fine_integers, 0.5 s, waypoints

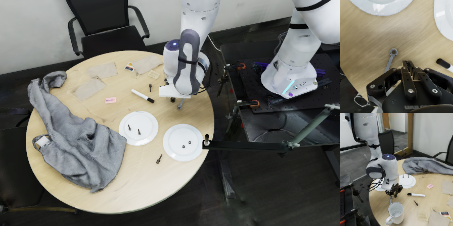R 428 -98 44, 1 0 -100, 97 -22 1, 12. Camera 546 524 925, -9 -53 -85, -99 16 0
42822,-9815,4448,24540,19524,74,1155

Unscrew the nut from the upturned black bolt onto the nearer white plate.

40121,-6743,5311,22933,21476,-94,6
